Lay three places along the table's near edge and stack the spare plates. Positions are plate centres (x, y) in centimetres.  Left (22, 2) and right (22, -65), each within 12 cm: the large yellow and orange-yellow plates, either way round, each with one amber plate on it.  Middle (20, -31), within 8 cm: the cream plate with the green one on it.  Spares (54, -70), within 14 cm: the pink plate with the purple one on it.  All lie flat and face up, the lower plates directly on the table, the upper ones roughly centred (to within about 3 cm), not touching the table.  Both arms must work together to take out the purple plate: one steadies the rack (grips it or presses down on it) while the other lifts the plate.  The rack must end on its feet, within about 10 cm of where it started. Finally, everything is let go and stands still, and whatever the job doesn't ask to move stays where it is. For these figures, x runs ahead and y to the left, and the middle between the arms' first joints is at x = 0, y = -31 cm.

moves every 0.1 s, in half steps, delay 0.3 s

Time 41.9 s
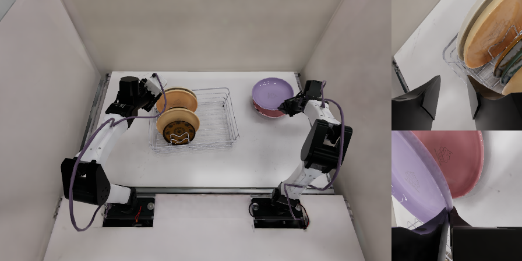C561 R602714402497582557534554423004 L454684395530551580574541446038

R505516511491514518497 L525546498497520509500
R505516511492512517497 L524548496497518509500
R504516509491512516496 L524548496494518509500
R503516508491510516497 L524546496494518509500
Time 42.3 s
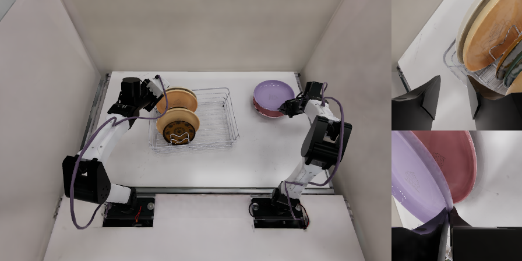C561 R604718403496584553525552419004 L455685396532550580569546444038

R501510509492508513497 L523544494493516507500
R500504507495506511497 L519542492493514507500
R499500506497504509497 L519540489492514506500
R499500506496502508497 L519542489491512504500
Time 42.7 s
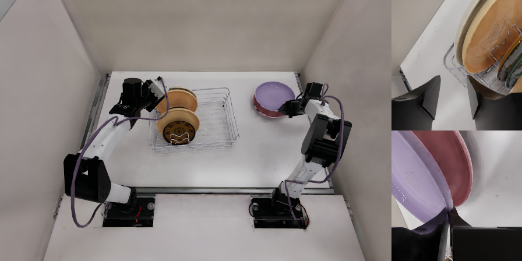C561 R605720403495586551518551416004 L456686397533549580566549443038

R499500506496502508497 L518544488491512504500
R499500506497500507497 L515540490491510504500
R501500504497500507497 L510526493494508502500
R497504499 L503508498
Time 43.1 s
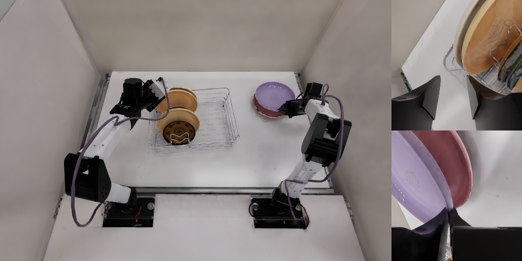C561 R605721404495586551515551415004 L456686397534549580565550442038

R497504499
hold
hold
hold
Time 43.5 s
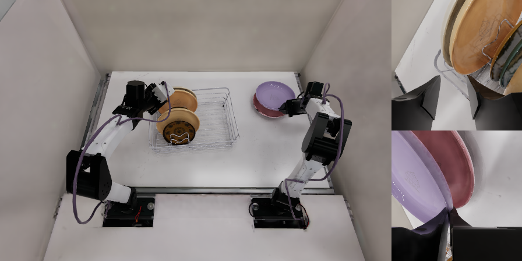C561 R606721404493586550514551415004 L458691396537553577561549437038

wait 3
R498510501 L504502507
R498524501 L508508516
R497536502 L512512525
R497546502 L512516533
R494552499 L515512536
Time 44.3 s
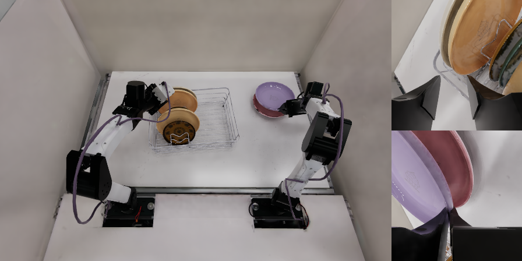C561 R605721404492587549513550414004 L459691396537553576560549437038

R494558494500502500497 L515500540506498498500
R493546493 L515490543509498499500
R494534492 L517486546511498498500
R496520493501502497514 L511480541509496499490
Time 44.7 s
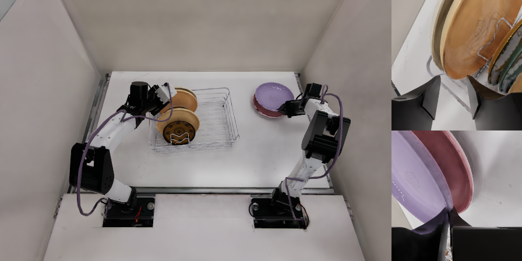C561 R606724406492586550513551415004 L460696398538555574560547435038

R497514492501500497507 L505478533509496499490
R495514489499500498516 L499474527512490499481
R494516485497500499507 L498474526517486500488
R494512485497500499518 L498478526520482501488
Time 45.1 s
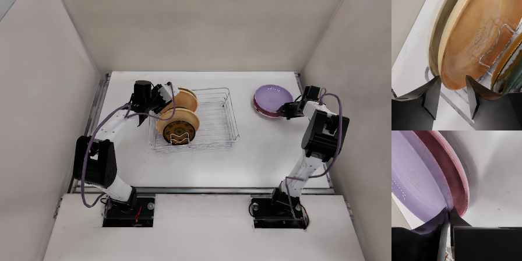C561 R606728406493586550512551415005 L463699402539555574559547434036

R495508486497500499511 L500486522520482501495
R496492476497500499511 L494494516513482501484
R498476465 L492492513509486499486
R497452461 L496496508503490498493
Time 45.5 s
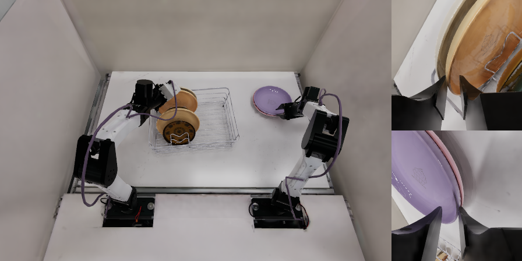C561 R606728406493586551512552415024 L463697404537551578560551438017

R496428459 L496500505502494499500
R496414466 L496500505502494499500
R499408477 L498500504
R503430486 L499494491510496500497
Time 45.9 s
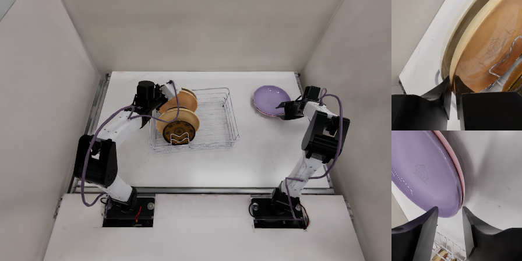C561 R605725405492585552512552416034 L463696406533547582562554444004

R500458483494500499500 L500488478520496501497
R499484477492500498500 L501472470528498503497
R500492476492500498500 L501458466528500503497
R501490480 L501434477524502503497
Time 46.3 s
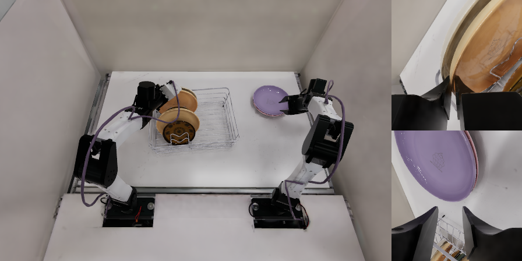C561 R605714405492585553513553416034 L463696406531545584564555446004

R502488484 L500412486521502503497
R504486488 L499388496518502502497
R504486492 L498370501517502500497
R505490497 L501356504514502500497
